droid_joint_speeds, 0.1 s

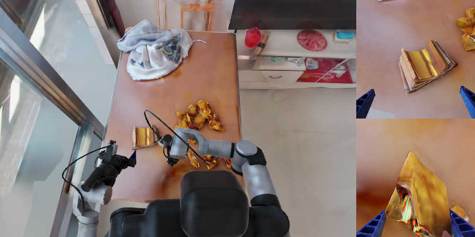R joints -74 -15 68 -82 -62 84 -62, 330 67 81, 6 13 -99, 79 -61 -3, 73. L joints 24 36 26 -142 57 59 96, 342 312 217, 78 -23 -58, -27 -96 3, 103. Camera 47 46 1258, 39 1 -92, -2 -100 -2

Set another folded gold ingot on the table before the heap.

[0.06, 0.10, 0.13, 0.04, 0.09, -0.07, -0.06, 0.31, 0.00, 0.00, 0.00, 0.00, 0.00, 0.00, 0.00, 0.00]
